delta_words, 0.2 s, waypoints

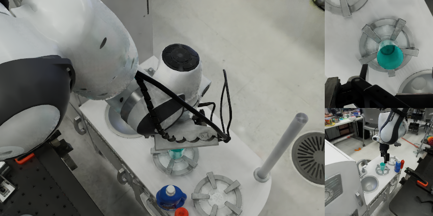R 32 915 404, -1 100 -2, -99 -1 -12, 87. Camera 1052, 0 88 47, 100 0 0

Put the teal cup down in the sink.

R right 7 down 14 away 2 tipaway 1 ccw 1 tipright 1
